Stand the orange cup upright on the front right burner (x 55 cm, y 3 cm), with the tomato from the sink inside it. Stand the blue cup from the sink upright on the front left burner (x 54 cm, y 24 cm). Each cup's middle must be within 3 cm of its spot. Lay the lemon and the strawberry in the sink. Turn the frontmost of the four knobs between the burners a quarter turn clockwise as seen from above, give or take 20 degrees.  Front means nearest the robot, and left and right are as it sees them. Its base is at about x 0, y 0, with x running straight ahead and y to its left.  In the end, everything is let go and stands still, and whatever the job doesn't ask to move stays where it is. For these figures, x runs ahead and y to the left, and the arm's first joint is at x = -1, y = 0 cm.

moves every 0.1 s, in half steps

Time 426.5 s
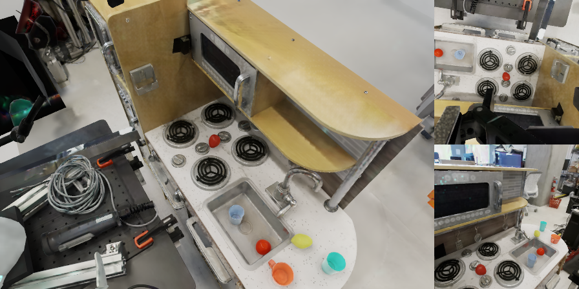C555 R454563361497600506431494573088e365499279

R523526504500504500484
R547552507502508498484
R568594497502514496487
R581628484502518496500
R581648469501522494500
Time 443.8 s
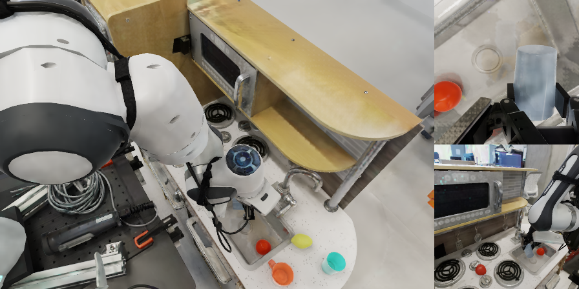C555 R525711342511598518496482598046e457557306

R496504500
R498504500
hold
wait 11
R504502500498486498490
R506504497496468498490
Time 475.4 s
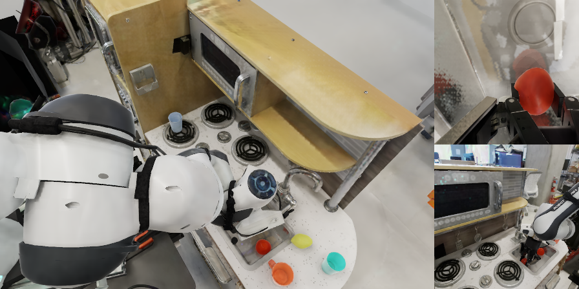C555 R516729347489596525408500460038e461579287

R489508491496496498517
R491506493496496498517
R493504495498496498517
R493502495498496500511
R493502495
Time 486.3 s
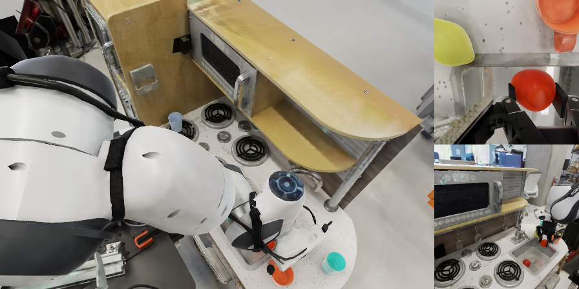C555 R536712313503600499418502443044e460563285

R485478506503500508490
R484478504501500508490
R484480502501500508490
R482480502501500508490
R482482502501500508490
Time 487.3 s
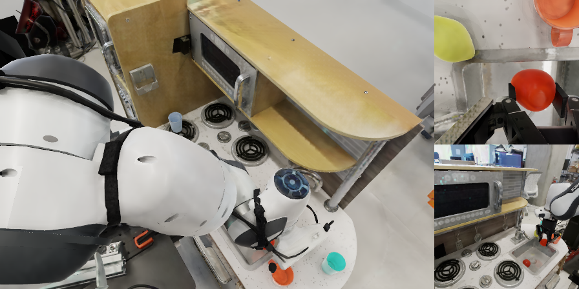C555 R536710313500600500417500444044e459562283

R490494499
R490498499
R492500501
hold
hold
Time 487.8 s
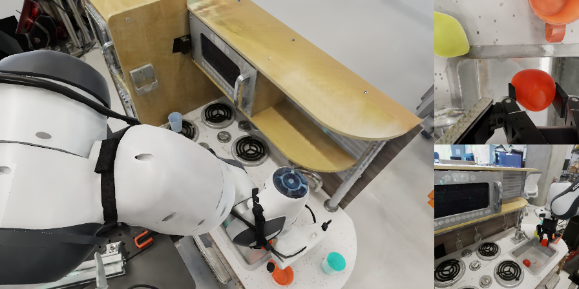C555 R534709313499600500418499443044e459561283

hold
R504502500
R504502500
R504502500
R504502500
R504502500
R504502500
R504502502
R504502502
R504502502
R504502502
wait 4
R490482497
R479462496
R484430484
R489400469
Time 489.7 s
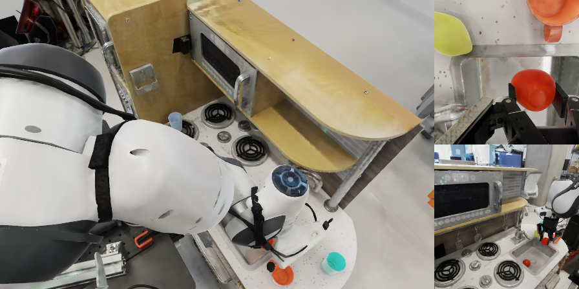C555 R535705313500600500418500443044e458558282

R507406449500520500490
R513424434500540502490
R522460423501558506490
R528488423501568508490
R539514428499570508490
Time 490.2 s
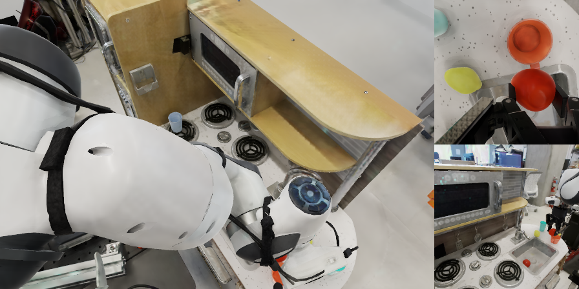C555 R541695299502600501406502467044e456552278

R549528435499568506490
R544540455499548506490
R536548474499530506490
R521550490499518506490
R512546499499512506490
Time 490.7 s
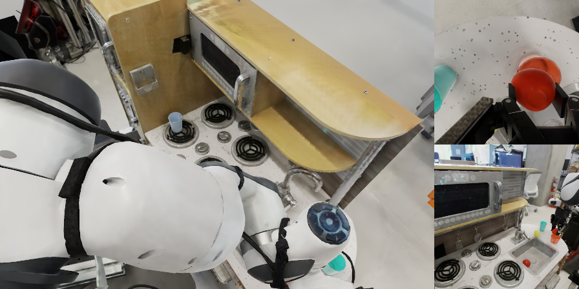C555 R547700291502600501401502489044e458558276

R502536502499508506490
R498528502496506504490
R490518503496506504490
R480516502496506504490
R480516502496506504490
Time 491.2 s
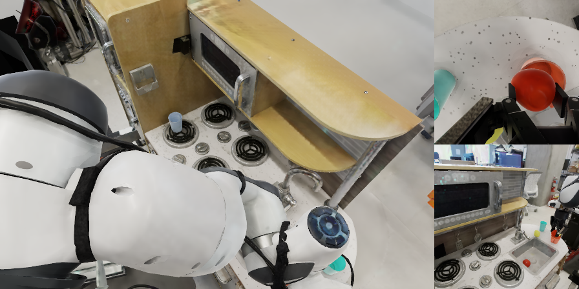C555 R548702291502600501401502490044e458561276

R480516502496504504490
R480516502496504504490
R480516502496504504490
R480516502496504504539
R480516502496504504539
R480516502496504504539
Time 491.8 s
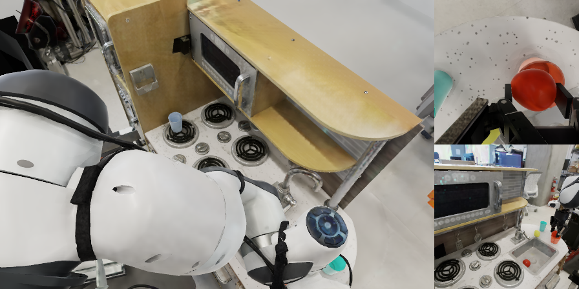C555 R546703291501600501400501491056e458561277

R486512501498504504531
R498502500498502502522
R506496499498500500512
R508492497
R508494497
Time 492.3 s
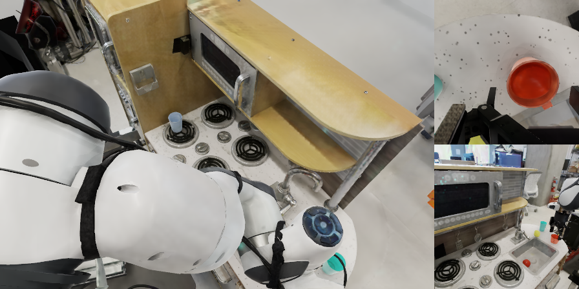C555 R545705292500600500400500492082e459561277

R506494497
R504494498
R502496498
hold
hold
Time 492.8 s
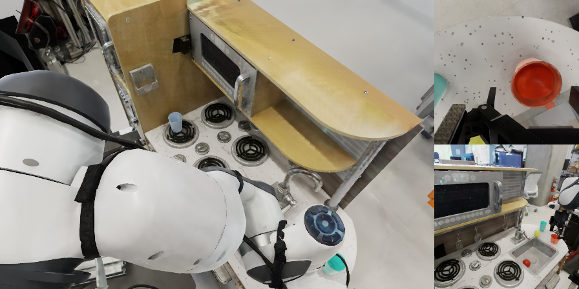C555 R546704291500600500400500492082e459561277

hold
hold
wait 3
R504508498
R510516495
R510524495
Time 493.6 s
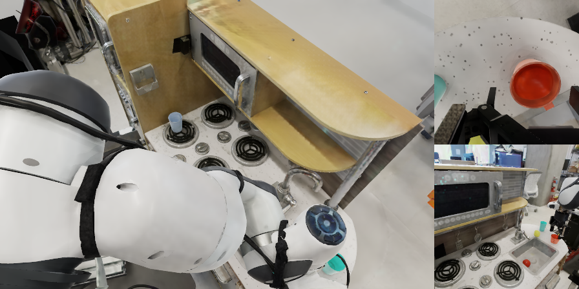C555 R546704291499600499400499492082e459562277

R510530497
R506534497
R502534500
R498526500
R496520500
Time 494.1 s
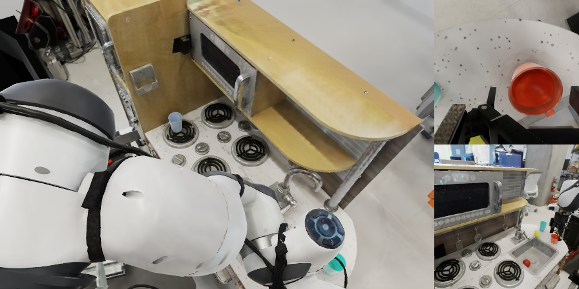C555 R545707291498600499400498492082e459564277

R498514500
R500512500
R500512502
R500512502
R500512502502500496460
R502510502502500496460
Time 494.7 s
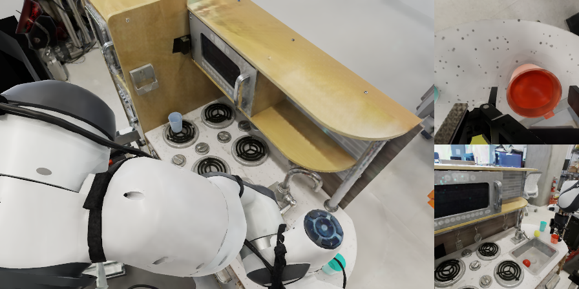C555 R545708290498600499400498492074e459564277

R502508502502500496460
R502504502502500498460
R500502502502500498460
R500502500502500500460
R498502500502500500460
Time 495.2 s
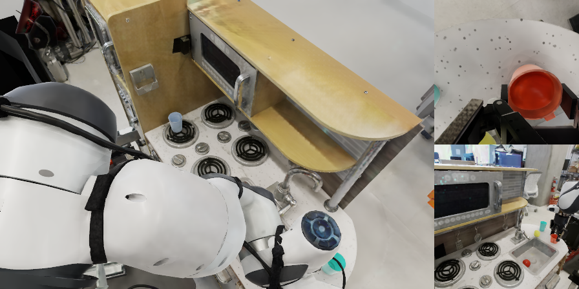C555 R545709291500600500400500492058e459564277

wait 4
R484480504
R471458509
R459444530
R449432548
R453434553
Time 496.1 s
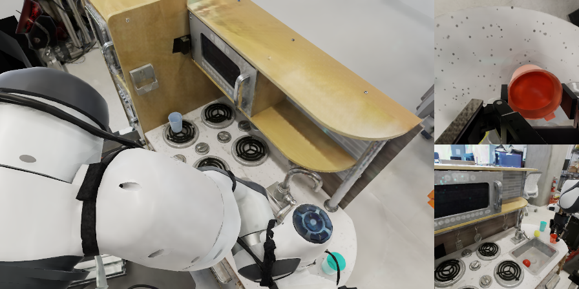C555 R541705295501600501400501492058e458560278

R459442551
R471458533
R484470516
R496478504
R506482499
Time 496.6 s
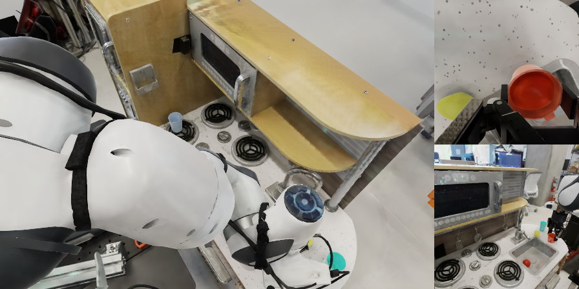C555 R538702300500600501400500491058e457555280

R508482499
R508482499
R508482499
R508482499
R508482499
R506484499
R502488500
R498494500
R494498501
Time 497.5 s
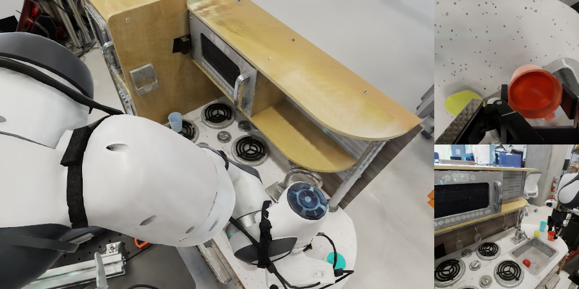C555 R539699300501600500400501492058e457554280

R494500499
hold
hold
hold
hold
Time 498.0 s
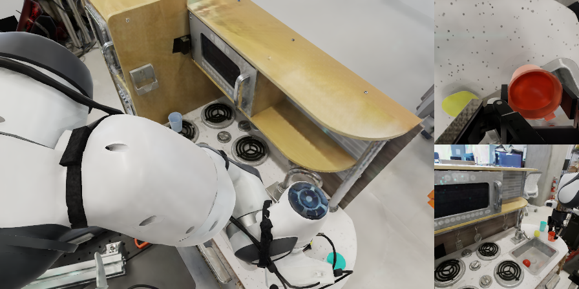C555 R539699300500600500400500492058e457553280

hold
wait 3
R488498519500510500490
R476494539500520500490
R453494573500536500490
R434492601498548498490
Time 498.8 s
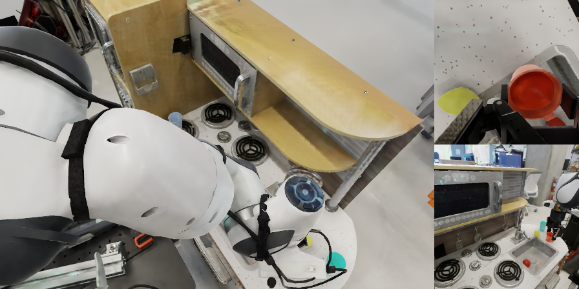C555 R536700306498600501400498503058e457552283

R422492623498558498490
R415490628498564496490
R414488624498566496490
R416488617497568494490
R417488613497570494490
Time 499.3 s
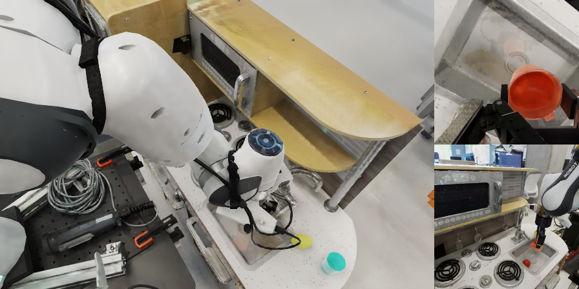C555 R521700332497600500409497541058e454547300

R417490611499570494490
R419490611499572494490
R421490611499572494490
R427492606499570494490
R431492606499566492490
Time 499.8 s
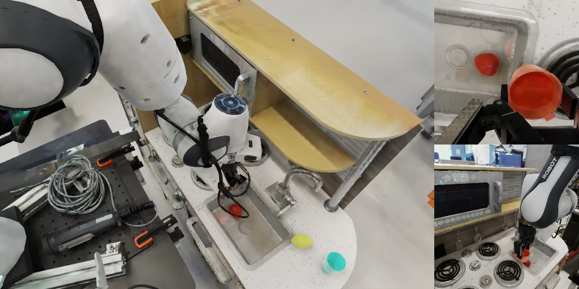C555 R504700356497600500434498575058e447544319

R447494590499558492490
R460494579499550492490
R482502554499538494490
R496508539499528494490
R510518519499518494490
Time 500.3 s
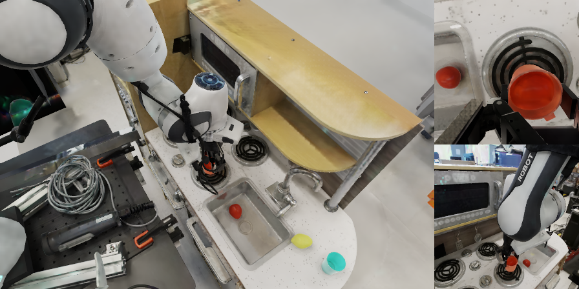C555 R495700371497600500455499589058e441543330

R517526508501512494490
R516530502501508494490
R514532499501506494490
R514528501501504494490
R514524501501504494490
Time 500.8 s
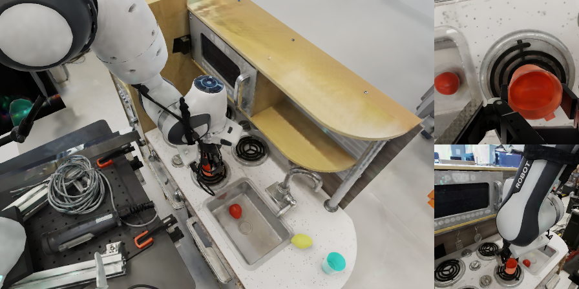C555 R494703370497600499457499590058e441545332

R512518501501504494490
R510516499501504494490
R510514499501504492528
R512512499503504492528
R512512499501504492528
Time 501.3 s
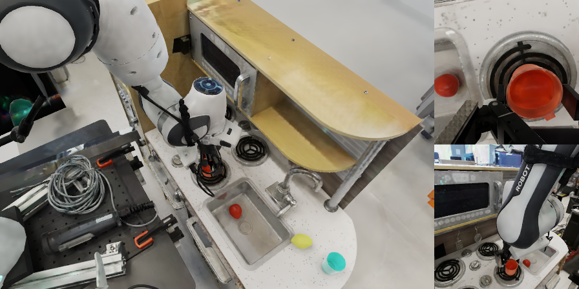C555 R494704370497600499457499590070e441546332

R510512499501502494520
R510510499501502494511
R510510499501502494500
R508508499
R504506500
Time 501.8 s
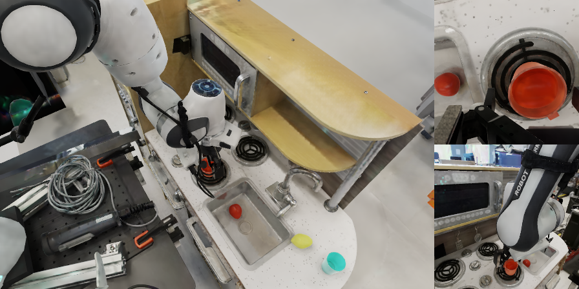C555 R495705370499600500459500591086e441547333

hold
hold
hold
hold
hold
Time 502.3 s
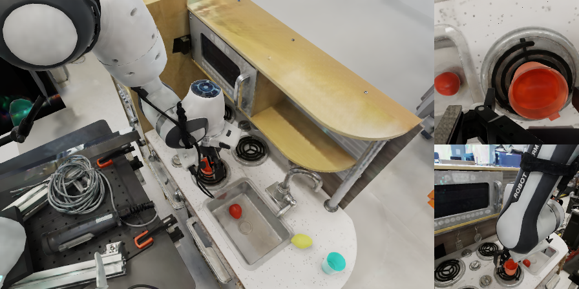C555 R495706370500600500459500591086e441547334

hold
hold
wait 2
R489474493
R476452486
R466420485
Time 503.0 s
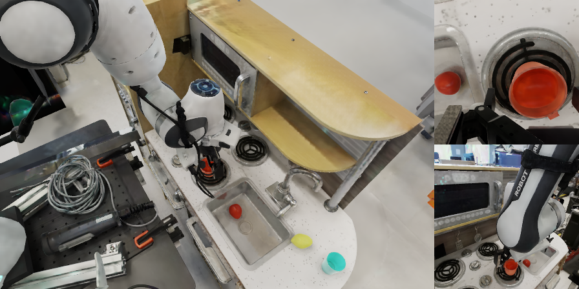C555 R494703369500600500458500591086e439544333

R459394488
R453398493500480500460
R445412496500458502460
R439438496500438504460
R437458494500424504460
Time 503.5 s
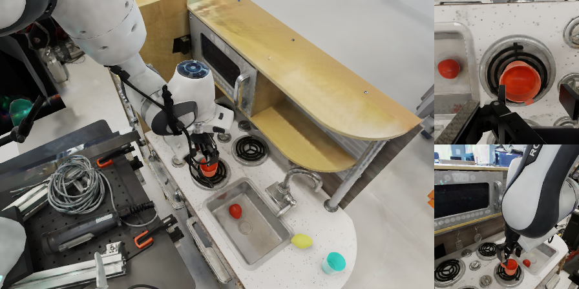C555 R489690371501600502441499580058e435533329

R441474492500418504463
R445482492500416502472
R449488497502414502482
R450490503502414502492
R451494509502412502500
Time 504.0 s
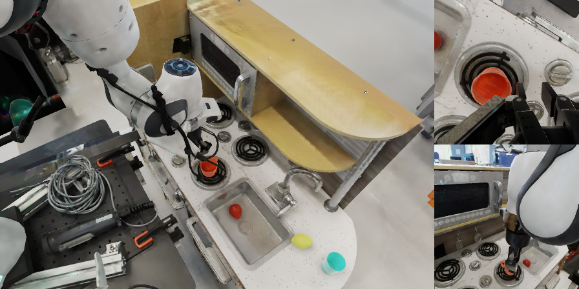C555 R479689371498600501408497539025e435531325

R453496513502412502500
R456498521502412502500
R461502528502414502500
R470506537502414502500
R476512541500414504500
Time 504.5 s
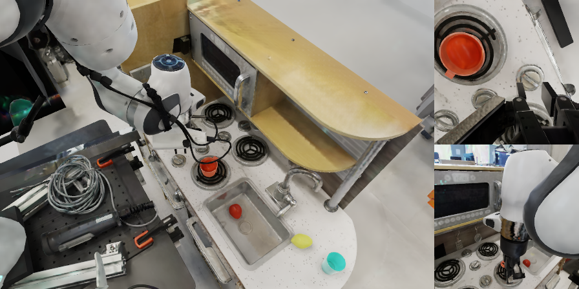C555 R471690376496600502401496484025e437531323

R487520546498414504500
R499524550498414502500
R507534546498414502500
R510544539496412502500
R511550525496418502500
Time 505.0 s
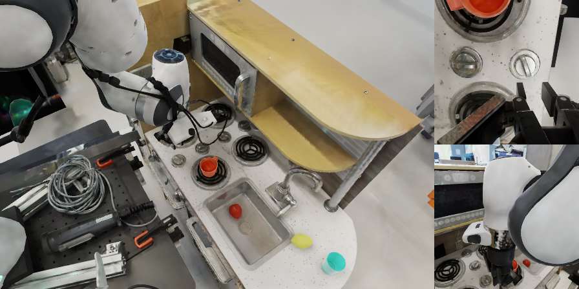C555 R468694384494600499425495434025e441536323

R510552515496422502500
R504540500498446502500
R499524490498470500500
R501512490498486500500
R505502493498492498500
